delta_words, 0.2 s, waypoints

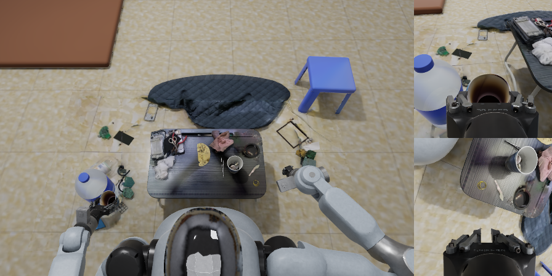R 333 1130 367, 1 94 35, -33 -32 89, 19. L -478 1244 298, 8 71 70, 99 0 -11, 74. Camera 1585, -1 90 44, 100 1 0

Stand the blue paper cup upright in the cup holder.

R right 0 open 1 L right 42 up 43 away 18 tipaway 1 cw 5 close 5
